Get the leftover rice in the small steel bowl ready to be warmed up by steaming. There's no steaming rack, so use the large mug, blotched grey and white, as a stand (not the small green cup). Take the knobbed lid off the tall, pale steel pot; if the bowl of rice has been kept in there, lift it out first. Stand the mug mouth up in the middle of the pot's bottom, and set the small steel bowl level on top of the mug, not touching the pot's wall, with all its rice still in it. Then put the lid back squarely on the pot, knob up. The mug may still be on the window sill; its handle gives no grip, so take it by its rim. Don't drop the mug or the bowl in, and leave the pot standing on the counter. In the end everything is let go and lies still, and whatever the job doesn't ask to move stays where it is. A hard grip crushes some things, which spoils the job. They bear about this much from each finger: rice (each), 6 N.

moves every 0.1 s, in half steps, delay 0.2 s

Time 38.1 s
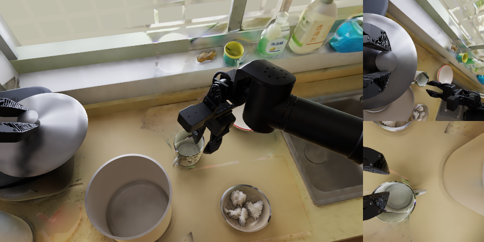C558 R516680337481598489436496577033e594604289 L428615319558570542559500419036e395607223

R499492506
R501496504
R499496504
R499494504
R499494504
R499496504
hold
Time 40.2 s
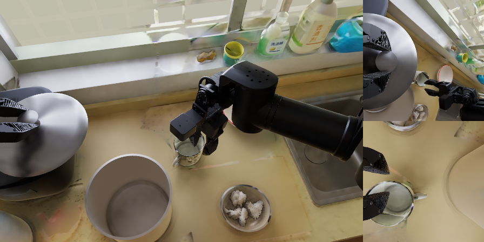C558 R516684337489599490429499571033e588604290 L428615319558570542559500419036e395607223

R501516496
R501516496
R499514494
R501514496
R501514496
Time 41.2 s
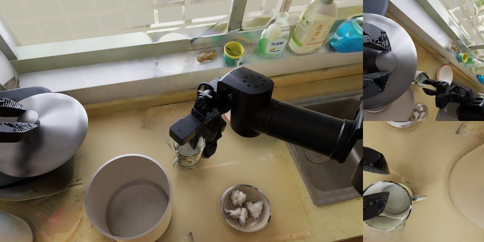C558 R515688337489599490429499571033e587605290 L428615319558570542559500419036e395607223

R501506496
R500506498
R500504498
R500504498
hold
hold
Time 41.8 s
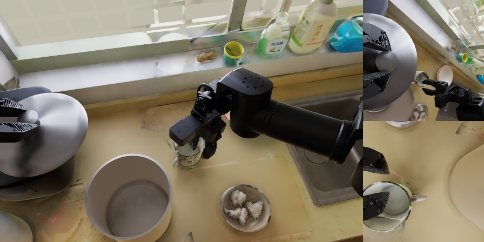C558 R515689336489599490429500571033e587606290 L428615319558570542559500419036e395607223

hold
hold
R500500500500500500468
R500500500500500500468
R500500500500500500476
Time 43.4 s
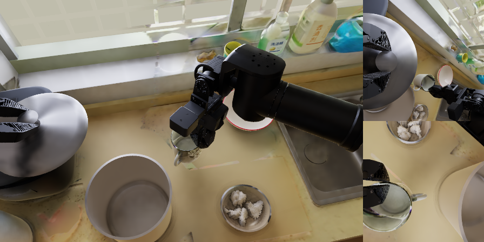C558 R515669333493599486418502557004e588596291 L428615319558570542559500419036e395607223

R485378501504468503497e482424506
R486380499504468503497e476418505
R493380503504468501497
R495428505502482500497
R492470509
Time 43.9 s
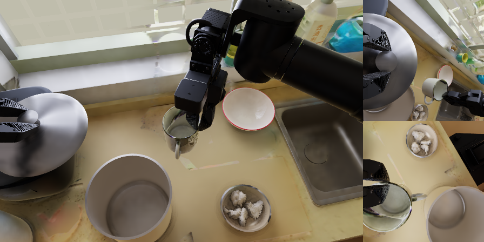C558 R513640331497599485404501528004e585582293 L428615319558570542559500419036e395607223

R497492504
R498494502
R498494502
R498494502
R500494502
R500494502
R500496500
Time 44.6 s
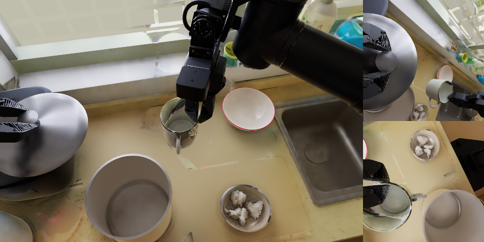C558 R512634331497599485403501524004e582579293 L428615319558570542559500419036e395607223

hold
hold
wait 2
R486498491e498498500
R454492468499498504497e488490499
R416490431499494506497e475480501
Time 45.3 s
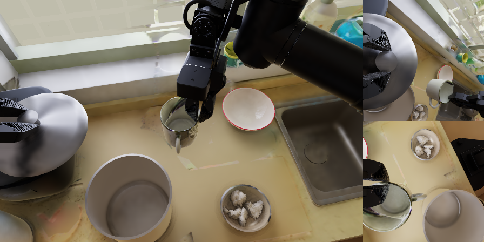C558 R512634331497599485403501524004e582578293 L428615319558570542559500419036e395607223

R398492401499492504497e464472498
R398500382500490500497e458468497
R413508378501490496497e454466496
R436516386503492495497e460468494
R462518410503494495497e471474494
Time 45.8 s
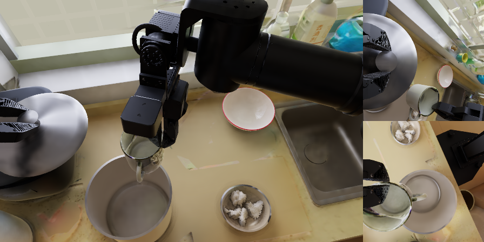C558 R489632310494599484402497521004e575573293 L428615319558570542559500419036e395607223

R483514443501496494497e482484496
R496508479e492494498
R501504496
hold
hold
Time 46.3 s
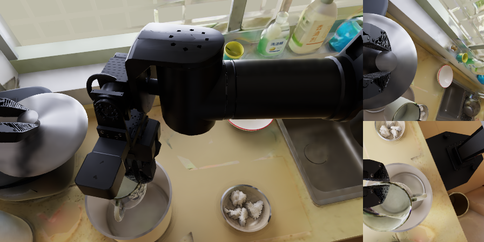C558 R482634294498599485402500518004e568568292 L428615319558570542559500419036e395607223

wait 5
R500512500
R498524500
R500532500
R500534498
R500532498
R498532498e498502500
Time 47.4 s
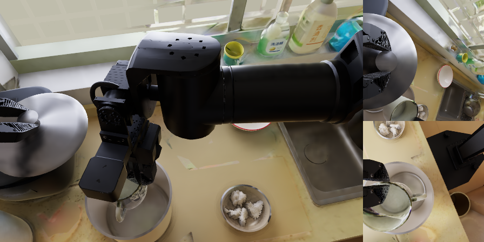C558 R482639294498599485402500518004e568570292 L428615319558570542559500419036e395607223

R498532498e498502500
R500518498
R500518500
R498526498
R501534496
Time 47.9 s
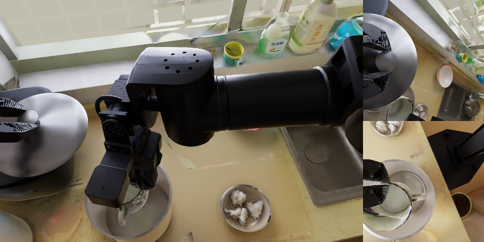C558 R482645294498599485402500518004e568571293 L428615319558570542559500419036e395607223

R501532496
R500532498
R498532498
R498532498
R498520498
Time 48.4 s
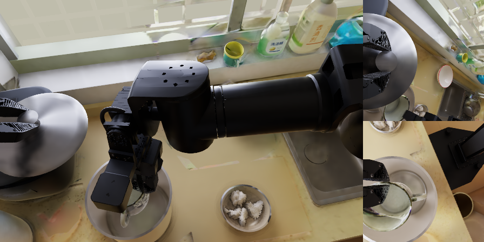C558 R482653294498599485402500518004e567574293 L428615319558570542559500419036e395607223

R500520498
R498526500e502524502
R500532498e502530502
R499530496
R498528498
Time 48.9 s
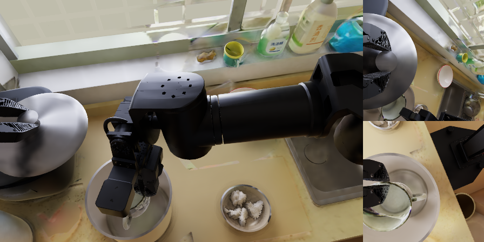C558 R482659294498599486402501518004e567578293 L428615319558570542559500419036e395607223

R498532500
R500534498
R500520498
R500520498
R498526500
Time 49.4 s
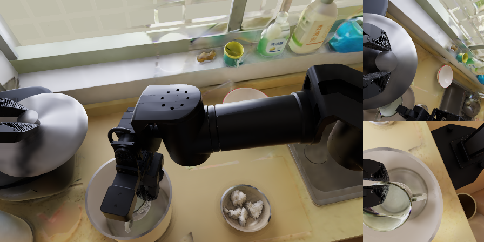C558 R482666294498599485402501518004e566583294 L428615319558570542559500419036e395607223

R500532498
R500532498e500528500
R500532498e502530500
R499530496
R496526499
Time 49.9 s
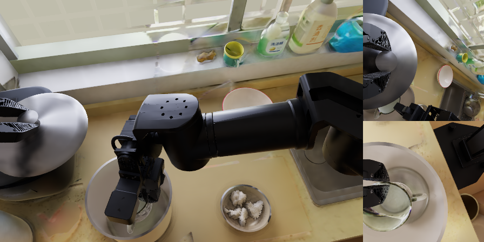C558 R482673294498599486402501518004e566586294 L428615319558570542559500419036e395607223

R498520500
R500518498
R498520498
R498520498
R500520498e502522498
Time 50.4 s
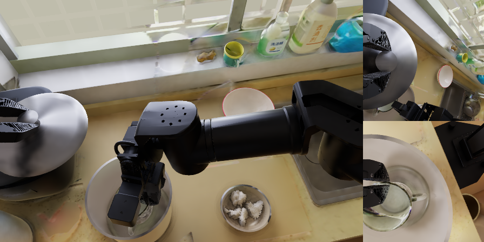C558 R482678294498599485402500518004e565590293 L428615319558570542559500419036e395607223

R500518500e504524499
R499514496
R498510498
R498510500
R498510500
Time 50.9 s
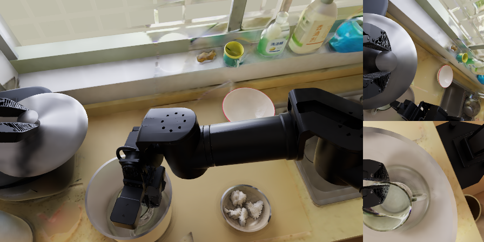C558 R482682294498599485402501518004e565594293 L428615319558570542559500419036e395607223

R498510498
R498510498
R498512498
R500512498e505520497
R500510498e505520497
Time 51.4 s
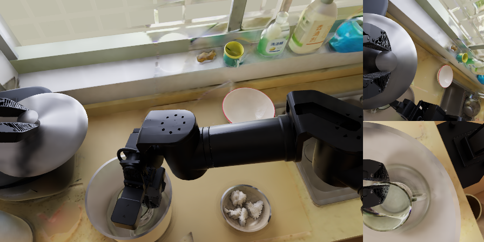C558 R482684294498599485402501518004e565595293 L428615319558570542559500419036e395607223

R496508497
R496508499
R498510498
R500512498
R500510498
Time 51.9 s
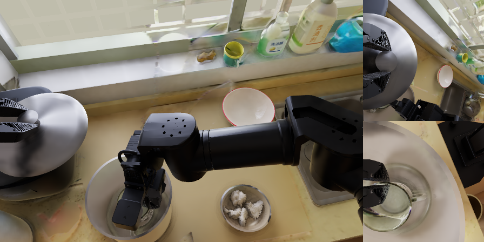C558 R481686294498599485402500518004e565598292 L428615319558570542559500419036e395607223

R501508496
R503508496
R503508496
R503508496
R503508495
R503506495
R503506495
R503506495
R503506496500500500515
R503504496500500500515
R501502496500500500512
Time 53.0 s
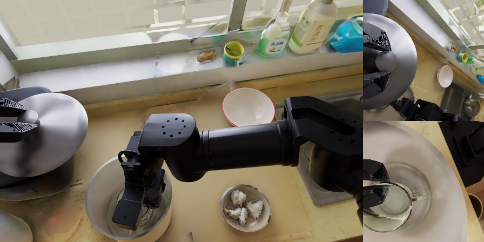C558 R481687295497599485402500518005e565598292 L428615319558570542559500419036e395607223

R500498502500500500506
hold
hold
hold
hold
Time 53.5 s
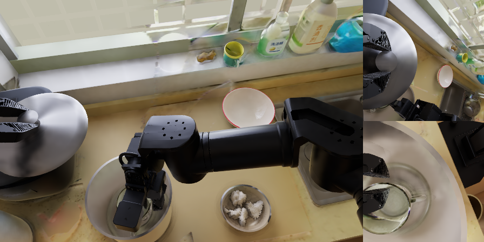C558 R482688294498599485402500518019e565598292 L428615319558570542559500419036e395607223

R500454500
R500408500
R493380505
R495382503
R495384503
R497384504
R526396503504512503500
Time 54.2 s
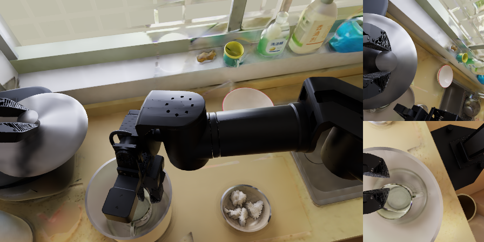C558 R482665293498599484402501518019e569588294 L428615319558570542559500419036e395607223

R556410506504524501500
R581426503504528499500
R589436502504532501500e593442485
R594440501504534501500e595442475
R597440506505534497500
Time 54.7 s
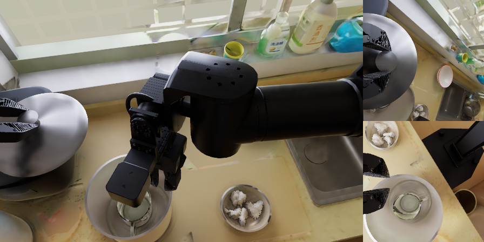C558 R494642294496599486407501536019e581576293 L428615319558570542559500419036e395607223

R555464501502518498500
R514486501
hold
hold
hold
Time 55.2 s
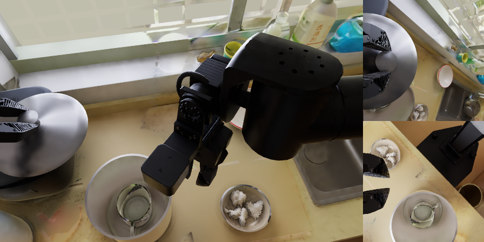C558 R509633295494599489415501552019e596569289 L428615319558570542559500419036e395607223

R505510503502502502500e508508500
R520540512501508504500e529528496
R541580521503518507500e555556489
R565618520502524509500e579578476
R587642506502528509500e597592457
R607654488503532507500e605592436
R616650463503530505500e608582414
